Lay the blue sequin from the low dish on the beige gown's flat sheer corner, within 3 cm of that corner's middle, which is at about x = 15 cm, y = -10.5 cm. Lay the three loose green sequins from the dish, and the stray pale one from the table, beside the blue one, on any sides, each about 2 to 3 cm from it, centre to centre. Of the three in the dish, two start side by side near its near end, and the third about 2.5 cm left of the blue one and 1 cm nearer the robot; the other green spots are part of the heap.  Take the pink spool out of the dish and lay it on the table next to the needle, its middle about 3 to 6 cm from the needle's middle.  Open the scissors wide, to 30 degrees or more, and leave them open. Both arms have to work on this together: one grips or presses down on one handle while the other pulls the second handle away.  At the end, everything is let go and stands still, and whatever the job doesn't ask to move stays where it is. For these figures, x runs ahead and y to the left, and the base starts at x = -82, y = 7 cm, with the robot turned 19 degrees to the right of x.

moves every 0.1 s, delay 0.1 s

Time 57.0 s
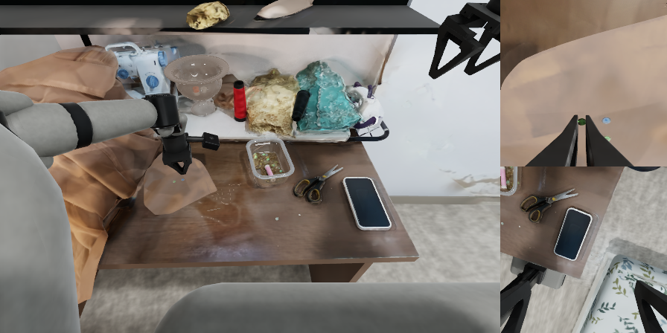C545 R591548361485598513593509536089e603497279 L456628373500600500523500403006e434537298

L499500504502501500512
L499500503501500500508
hold
hold
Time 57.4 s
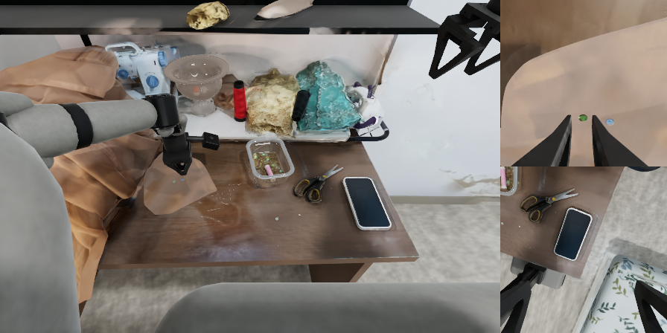C545 R591548361485598513593509536089e603497279 L456628374500600501522501403017e434537298

hold
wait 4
L504481500
L508462500
L523464500500501498500
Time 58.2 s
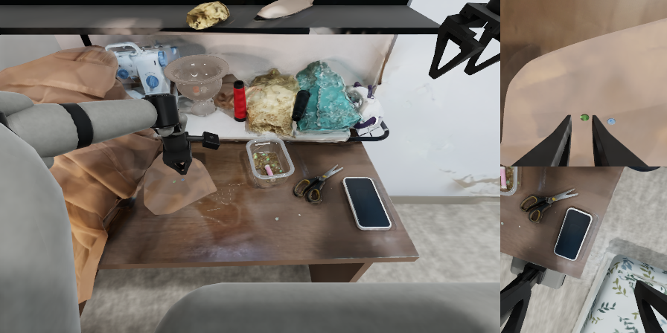C545 R591548361485598513593509536089e603497279 L457626374500600501522501402018e434537298

L532477502
L538492496499500497500
L532498493498501497500
L531497495499501497500
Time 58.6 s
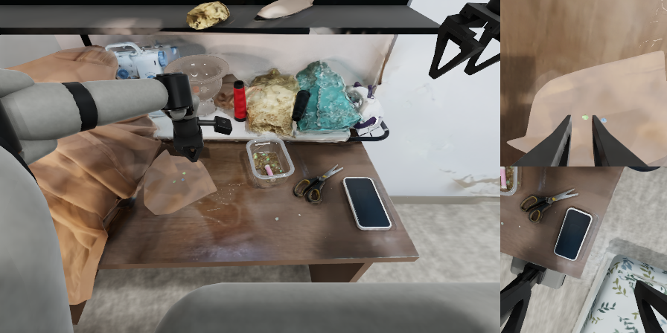C545 R591548361485598513593509536089e603497279 L469617376503600503520502402018e436533300

L532496496
L539495497500499497500
L534495497500501497500
L532494498500501497500
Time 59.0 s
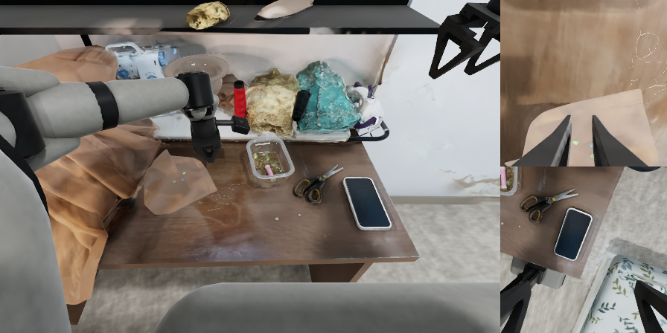C545 R591548361485598513593509536089e603497279 L481616376506600503520502402018e440535303

L533495497500500498500
L539494497500500497500
L532496496499501497500
L531497496
